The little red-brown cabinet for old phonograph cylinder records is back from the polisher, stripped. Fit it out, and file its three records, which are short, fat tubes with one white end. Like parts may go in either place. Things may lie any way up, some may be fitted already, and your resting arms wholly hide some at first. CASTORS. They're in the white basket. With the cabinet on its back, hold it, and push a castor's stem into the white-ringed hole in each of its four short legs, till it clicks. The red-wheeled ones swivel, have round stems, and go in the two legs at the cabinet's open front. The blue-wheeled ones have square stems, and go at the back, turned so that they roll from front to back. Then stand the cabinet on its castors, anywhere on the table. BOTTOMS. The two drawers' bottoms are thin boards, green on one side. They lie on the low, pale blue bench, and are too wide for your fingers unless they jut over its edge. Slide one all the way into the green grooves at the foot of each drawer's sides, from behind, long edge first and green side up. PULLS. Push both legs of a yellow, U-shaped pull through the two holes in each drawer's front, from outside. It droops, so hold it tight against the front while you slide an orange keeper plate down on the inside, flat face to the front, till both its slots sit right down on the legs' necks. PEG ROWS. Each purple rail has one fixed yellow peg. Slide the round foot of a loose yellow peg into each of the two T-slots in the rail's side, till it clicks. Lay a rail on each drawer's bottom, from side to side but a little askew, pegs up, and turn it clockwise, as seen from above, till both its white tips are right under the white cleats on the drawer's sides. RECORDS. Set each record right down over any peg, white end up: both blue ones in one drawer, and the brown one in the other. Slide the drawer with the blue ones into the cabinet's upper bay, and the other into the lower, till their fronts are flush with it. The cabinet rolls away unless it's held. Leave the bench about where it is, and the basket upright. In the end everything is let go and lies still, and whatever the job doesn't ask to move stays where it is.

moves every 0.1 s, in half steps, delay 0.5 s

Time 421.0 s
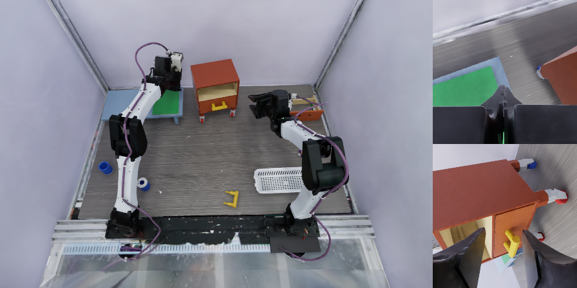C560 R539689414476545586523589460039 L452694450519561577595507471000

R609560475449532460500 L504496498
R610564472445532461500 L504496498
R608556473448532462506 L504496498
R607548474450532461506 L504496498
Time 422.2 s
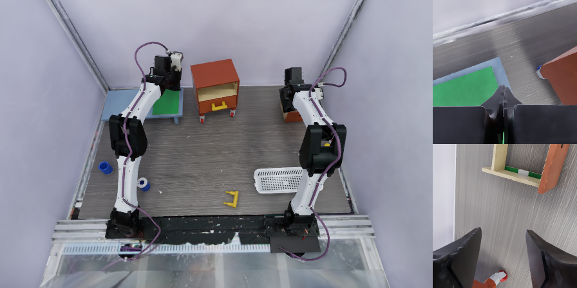C560 R578694418534577553524548415047 L452693450519561577595507471000

R549512462471516480500
R544510467474514481500
R543508474477514482500
R541514470477512484500
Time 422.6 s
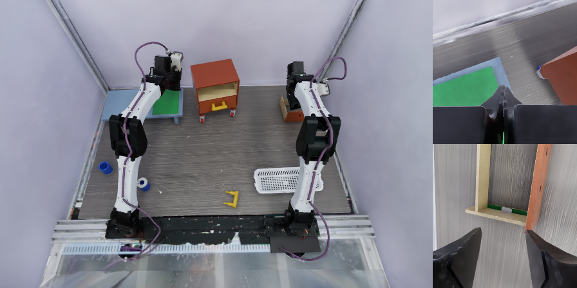C560 R589698420549579537518532407047 L452693450519561577595507471000

R540514467476512485500
R537510470478512486500
R537506475480512485500
R533510472480510485500
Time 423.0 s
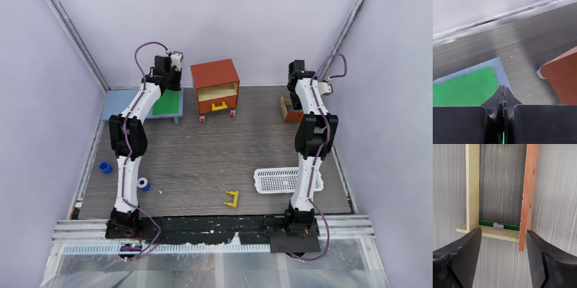C560 R593699421555579529515525404047 L452693450519561577595507471000

R529508467478508486500
R524506465481506487500
R520502467483506488500
R520502467484506490500
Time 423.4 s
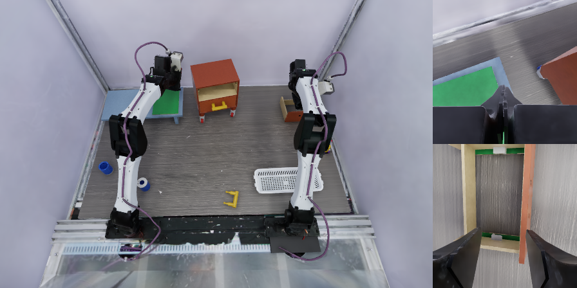C560 R597700422558578524512521403047 L452693450519561577595507471000

R518502468484506490500
R518502468484506490500
R515502471487504491500
R512502479489504494500
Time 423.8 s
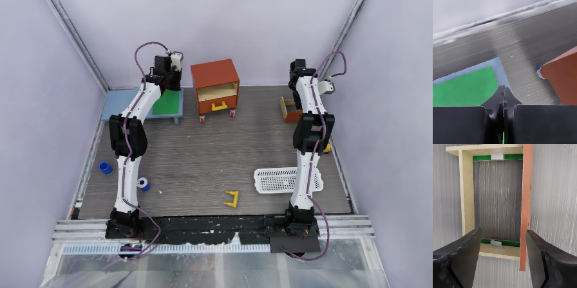C560 R598701422559578521511519402047 L452693450519561577595507471000

R507504486492502497500
R503504492
R498504496
hold
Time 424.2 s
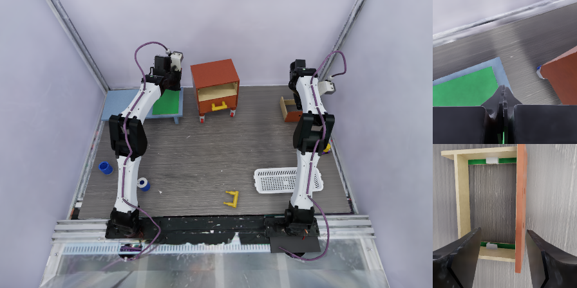C560 R599701420562577518510516402047 L452693450519561577595507471000

hold
R497500503
hold
hold
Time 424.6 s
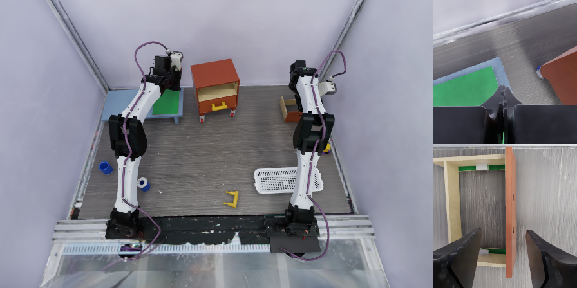C560 R600701418564576514509511401047 L452693450519561577595507471000

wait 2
R502508505500498500500 L502514505
R506516508500496500500 L508526512
R508524507497496499500 L510538517
R509532505494496501500 L510552522496500500500
R511536500489496500500 L511560524
R510540498487496499500 L512570526494502501500
R508536499488496499500 L511572519494502501500
R508528499489496500500 L509566516
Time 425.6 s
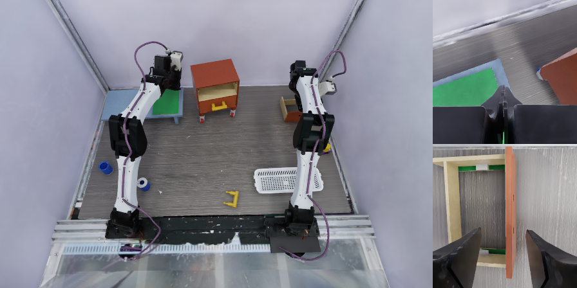C560 R601701418564576514509512401047 L452692450519560578595508471000

R509520500491498500500 L509558516
R509518500493498499500 L508562514
R508520499491498500500 L508576507494502501500
R506522493488498499500 L507588501490502502500
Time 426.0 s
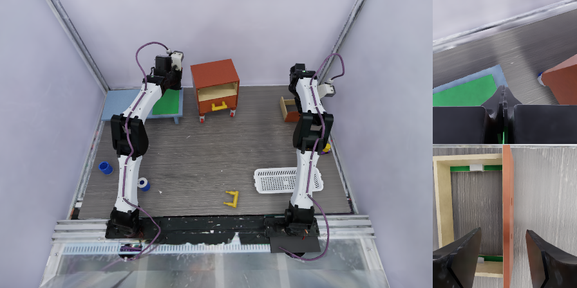C560 R602707418564576511509507401047 L453695452519559578595508471000

R506522495488498499500 L505590498486500502500
R504520494488498499500 L505576498487500501500
R504518494490498498500 L507562501490502502500
R503516497490498498500 L507562501490502502500
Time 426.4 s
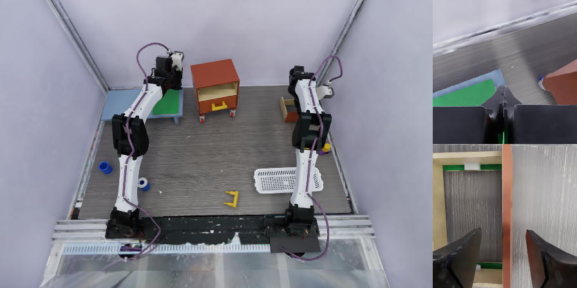C560 R603711419564577509509504401047 L453695454519557580595508471000

R504510498492496497500 L493562503489500500500
R504504498495496498500 L480562505489498500500
R504498494495498498500 L468562508489496500500
R502496495 L464564508489496500500
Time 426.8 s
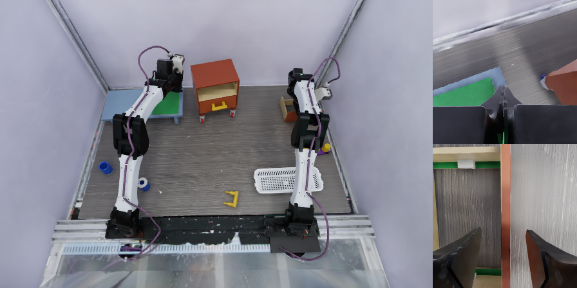C560 R603715419563577506509500400047 L453698454519558579595508471000

R502494495 L454564510487494501500
R503496497 L449564512487492501500
R503498497 L450564512487492501500
L454564510487492501500
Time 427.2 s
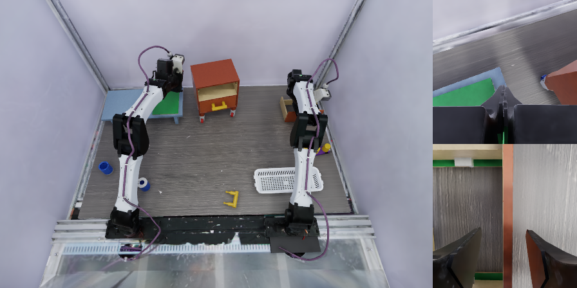C560 R603717420563577505509499400047 L453698454519558579595508471000

L455562512489492500500
L453558513489490500500
L451556513489490500500
L451556513489490500500
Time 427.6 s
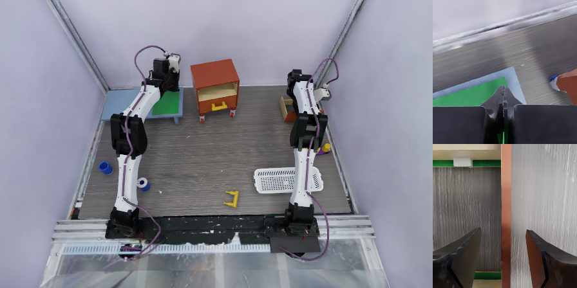C560 R603716419563577504509498400047 L448699455517558580596508474000

L462554513489492500500
L464550512491492500500
L466546511491492500500
L465548509491492500500
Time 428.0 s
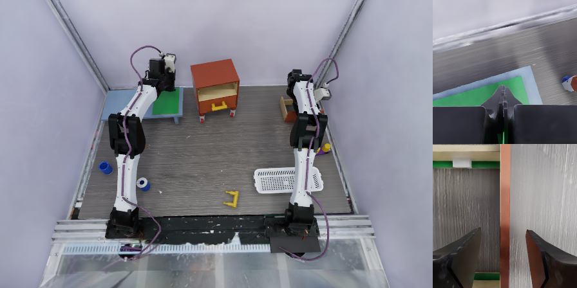C560 R603716419564577504510497401047 L443699456514559580597508477000

L468548508491492500500
L468548508491492500500
L469548510491492500500
L467546510491492500500
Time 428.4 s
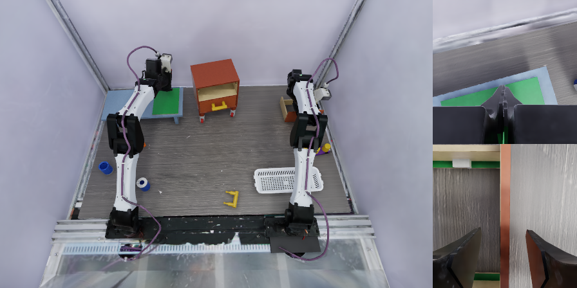C560 R603716419564577504510497401047 L439700457512559580597508479000

L467546509491492500500
L471548509491492500500
L475548507491494500500
L481550506491496500500
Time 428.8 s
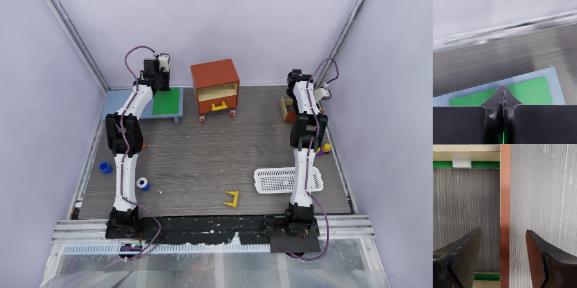C560 R603716419564577504510497401047 L436700457511559580598508481000

L483548506491496500500
L483548506491496500500
L483548506491494500500
L485546505491496500500
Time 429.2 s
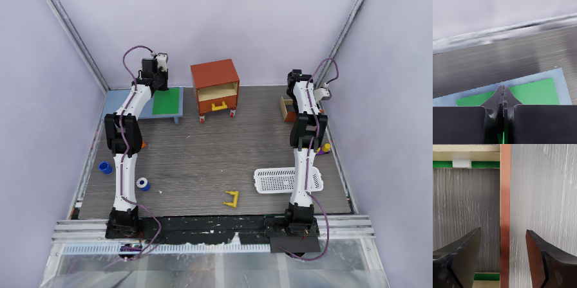C560 R603716419564577504510497401047 L434700458510559580598508482000

L490534502493496499500
L495516498495498498500
L499516494493498499500
L501514493493500499500
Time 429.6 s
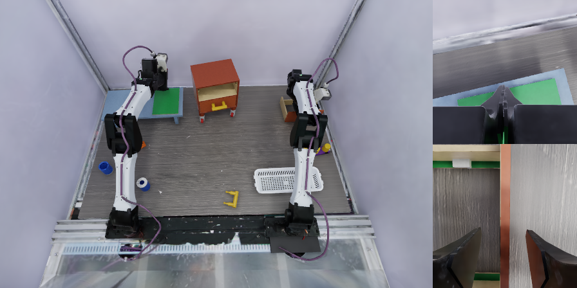C560 R603716419564577504510497401047 L434701458509559580598508482000

L501514493494500501500
L501514493
L500514491
L501514493
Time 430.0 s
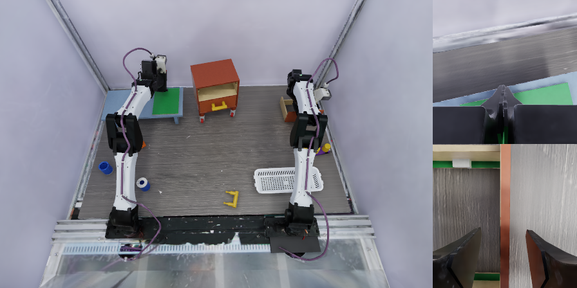C560 R603716419564577504510497401047 L432704459508560580598508484000

L501512493
L501512493
L501512493
L501512493
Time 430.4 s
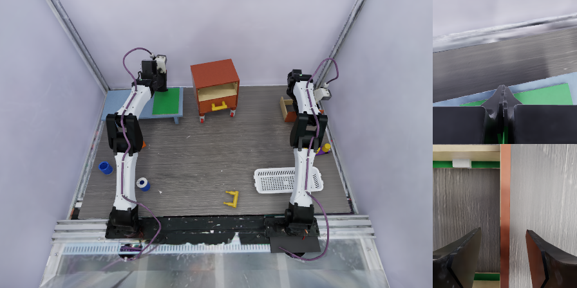C560 R603716419564577504510497401047 L432704460508560580598508484000

L501512493
L501512493
L501510493
L500510496
L500510496
L500510496
L500508496
L500510496
L500510496
L500508496
L500508496
L500508496
L500508496
R500498500500500500460 L500508496
R500498500500500500460 L500508496
R500500500500500500465 L500508496
R500500500500500500492 L500508496
R500500500500500500493 L500508496
R500502500500500500493 L500508496
L501496493
L500486489494500501500
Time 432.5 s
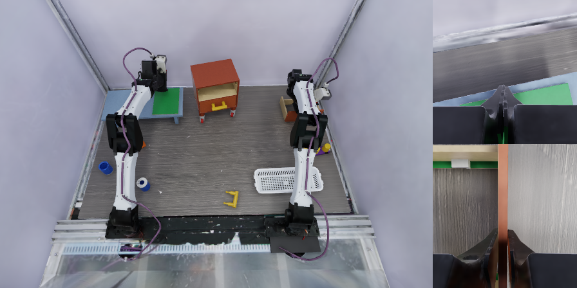C560 R603716419564577504510497401008 L432704459508560580598507484000

L513476490496502500500
L524466489497504499500
L546464495504508498500
L561462499508512499500
L578462498510514498500
L592460495510518498500
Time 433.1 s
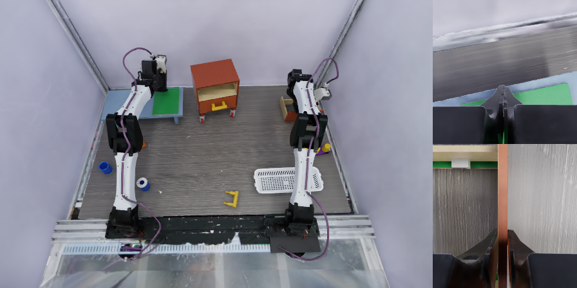C560 R603716419564577504510497401008 L432704459508561579598507484000

L599458495511520495500
L603456495512522492500
L611456494511524491500
L613456493513524490500
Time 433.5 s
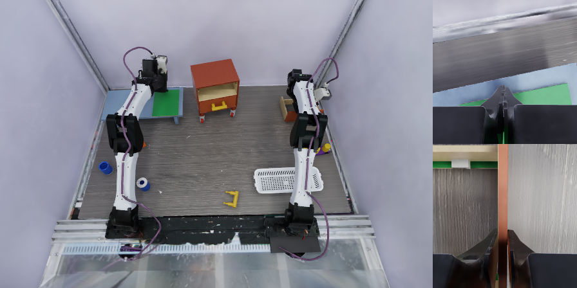C560 R603716419564577504510497401008 L433705457507565576598508483000

L603456495512522488500
L583454500514518487500
L564454506514514487500
L552460509516512486500
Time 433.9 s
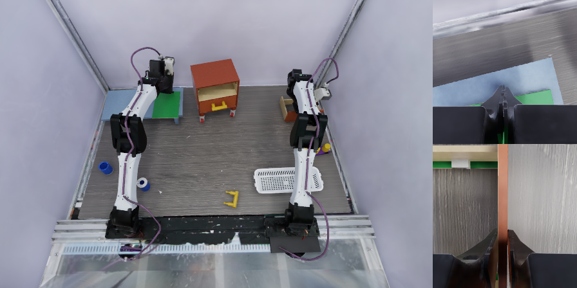C560 R603716419564577504510497401008 L440705455508566575597511480000

L549464511516512486500
L550470513516512486500
L550476514516512486500
L550484513514512487500
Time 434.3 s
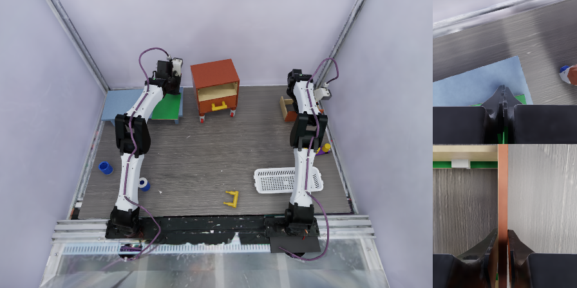C560 R603716419564577504510497401008 L448705453511566574596512475000

L549488511514512487500
L549490511514512487500
L549496511511512486500
L550502508508512488500
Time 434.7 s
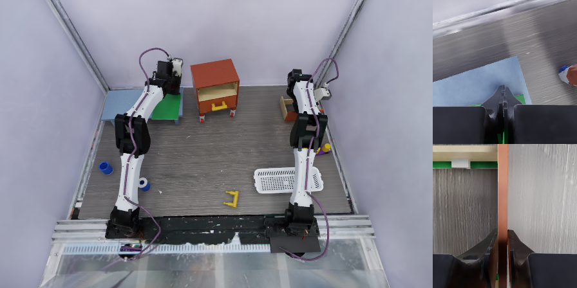C560 R603716419564577504510497401008 L448705453512566574596512475000

L549508506506512489500
L549508506506512489500
L549508506506512489500
L549508506506512489500
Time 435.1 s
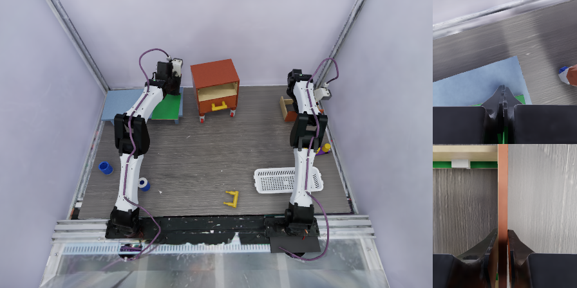C560 R603716419564577504510497401008 L448705453512565575596512475000

L549508506506512489500
L549508506506512489500
L549508506506512489500
L549508506506512489500
L549508506506512489500
L549508506506512489500
L549508506506512489500
L549508506506512489500
L549508506506512489500
L549508506506512489500
L549508506506512489500
R500500500 L500500500500500500500
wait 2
L505498502
L508496499
L508496494504502498500
L507494490
L508494488505502498500
L506490484
L507490481505502498500
L505480487507502497500
L507470490512502497500
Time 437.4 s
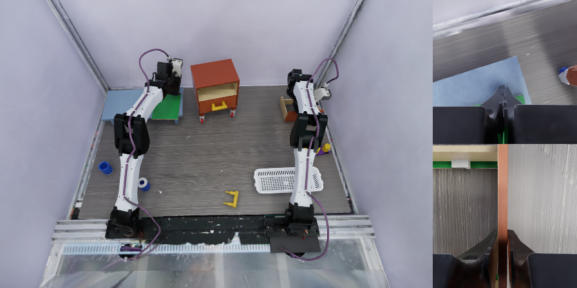C560 R603716419564577504510497401008 L448705453512564576596512475000

L507460497515502495500
L507448501519502494500
L507440501521502493500
L508432503524502494500
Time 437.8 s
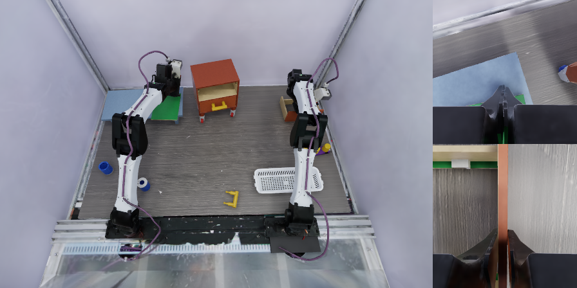C560 R603716419564577504510497401008 L448705452512562577596512475000

L510420502527502492500
L510406502529502491500
L511390504533504491500
L513376505537504490500
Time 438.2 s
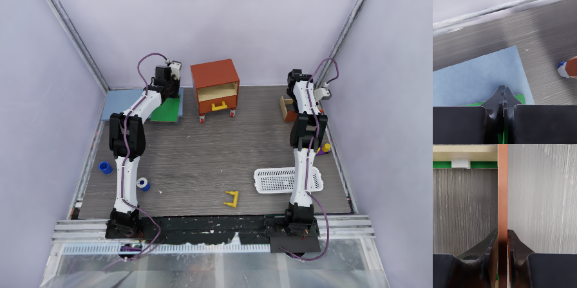C560 R603716419564577504510497401008 L447705450513560579596512476000

L514368502537504490500
L513360501539504489500
L514362511539504489500
L514362522541502488500
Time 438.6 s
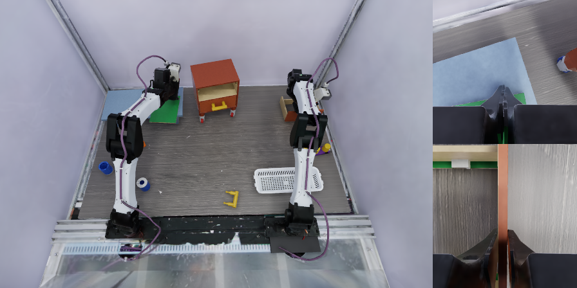C560 R603716419564577504510497401008 L447704447513559579596512476000

L517362534543502489500
L518362536543504489500
L518362536543502489500
L518362536543502489500
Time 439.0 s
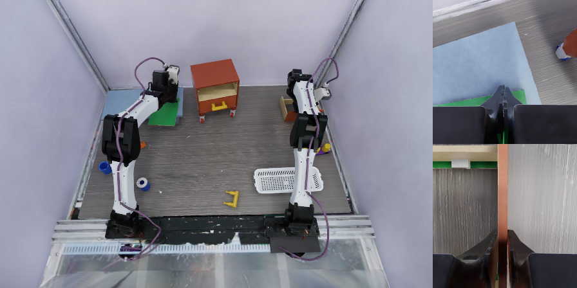C560 R603716419564577504510497401008 L446704442513561579596512475000

L518364536543502489500
L516372536542502490500
L516394536537502490500
L513428534529502491500
L509460529521502493500
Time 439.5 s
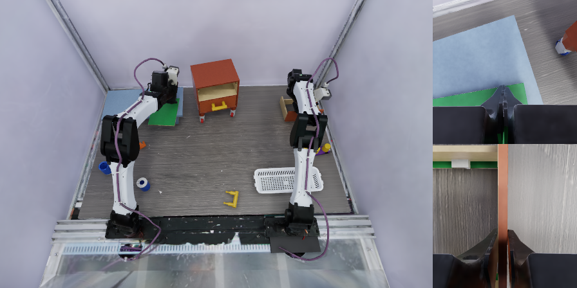C560 R603716419564577504510497401008 L446703441512561578596512475000

L508478523514502496500
L506486517510502498500
L502494514505500498500
L501500508
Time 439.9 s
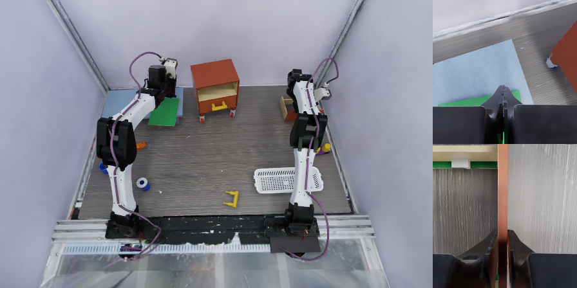C560 R603716419564577504510497401008 L447691442514552584596512476000

L501504506
L500508504
L499512503
L498516501
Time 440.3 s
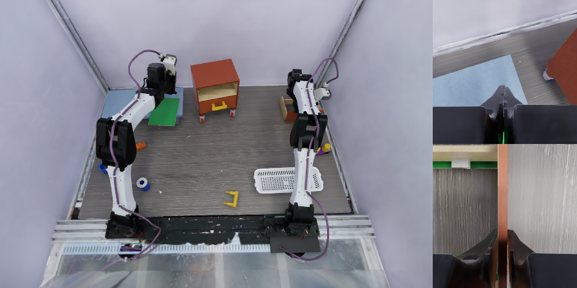C560 R603716419564577504510497401008 L448686444516545588596512476000

L497520499
L497518499
L497512499
L499506498
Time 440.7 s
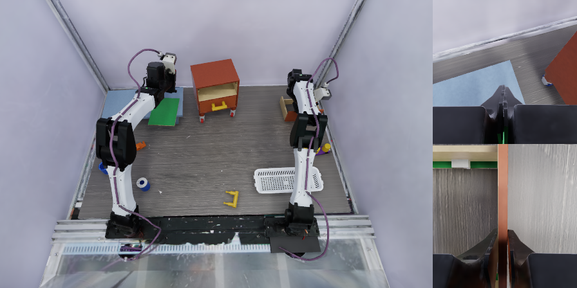C560 R603716419564577504510497401008 L448684445516543589597511477000

L499502498
hold
hold
hold
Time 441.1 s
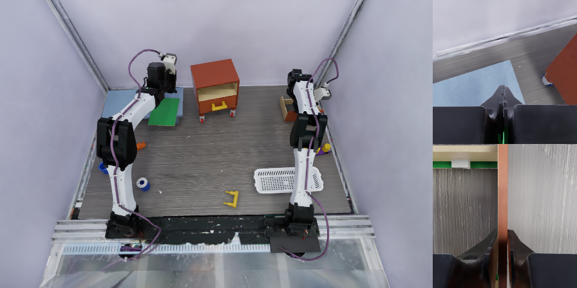C560 R603716419564577504510497401008 L448686445516544588597511476000

hold
hold
hold
hold
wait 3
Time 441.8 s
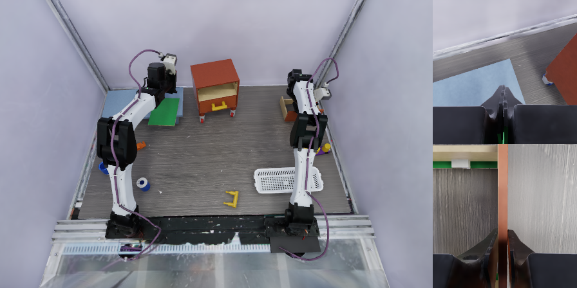C560 R603716419564577504510497401008 L448686445516545588597511476000

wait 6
L493492475504498518522
L488484449507496534522
L483476424510494550534
L483454409514494560516
L483428409521494561525
L477424411522492563515
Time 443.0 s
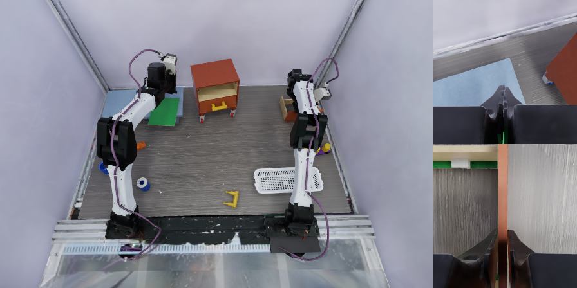C560 R603716419564577504510497401008 L448687445516545588596511476001

L476436412521490565514
L476450412517490567500
L476464412515490568500
L474472413515488568500
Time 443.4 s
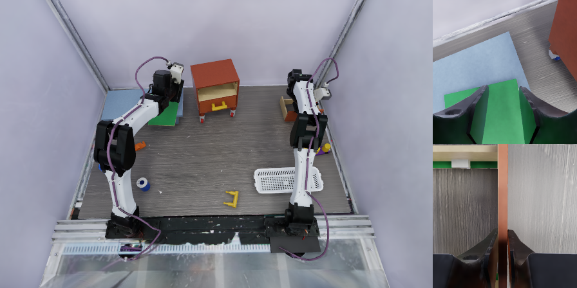C560 R603716419564577504510497401008 L449689434508549587592530475038

L473474416519488566500
L475476417521488565500
L475476417521488565500
L478476418522486563500
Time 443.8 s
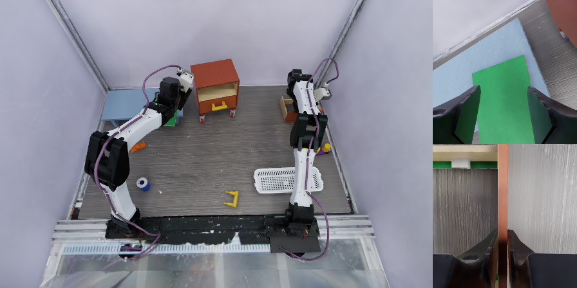C560 R603716419564577504510497401008 L452682421495543590580556478054

L477476416520486559500
L478478413519486557500
L481482419519488551500
L483484424518490545500
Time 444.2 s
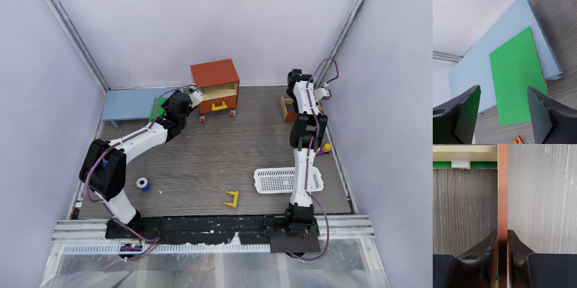C560 R603716419564577504510497401008 L453683409484535592559579480054

L481496447516490535500
L478506466514490527500
L475518483512490521500
L476538491507490521500
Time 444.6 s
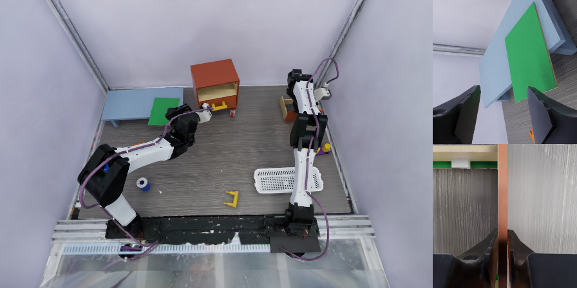C560 R603716419564577504510497401008 L455685397476524594533593485054

L475554494502492523500
L473556493500492524500
L474550492502492523500
L473542493503492521500
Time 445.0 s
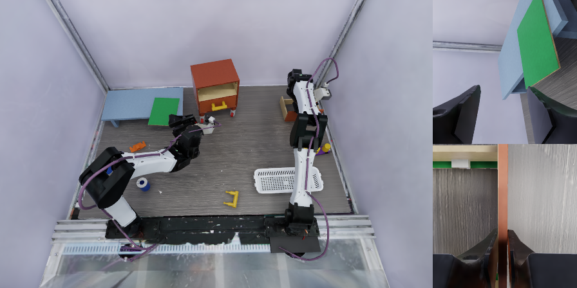C560 R603716419564577504510497401008 L457685390473513595518598491054

L473534493501492517500
L471528489500492515500
L471522489500492511500
L470526487499492512500
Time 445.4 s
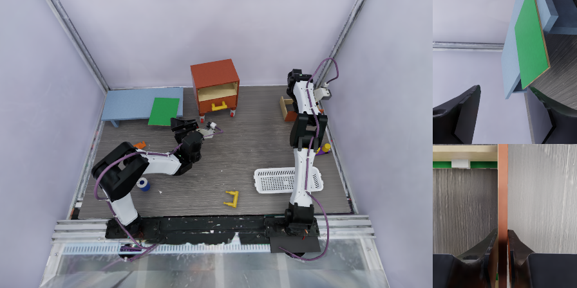C560 R603716419564577504510497401008 L456693391471510595509599492054

L468530488497492512500
L468532488495492513500
L468532488495492513500
L468526488497492512500
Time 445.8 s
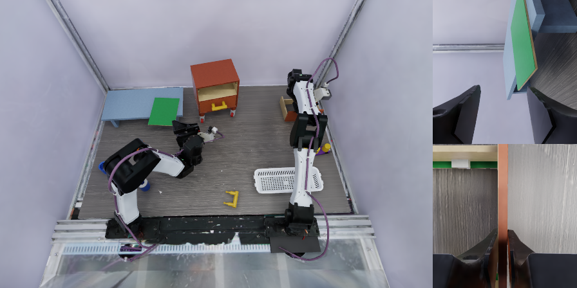C560 R603716419564577504510497401008 L457698392471507595503600493054

L468520488496492511500
L468514488497492508500
L468510488497492508500
L468512488496492506500
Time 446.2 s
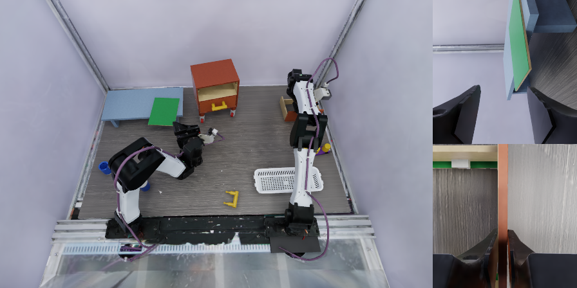C560 R603716419564577504510497401008 L457700392471506596500600493054

L470512487496492506500
L473510488496492506500
L483504492500494504500
L494500496
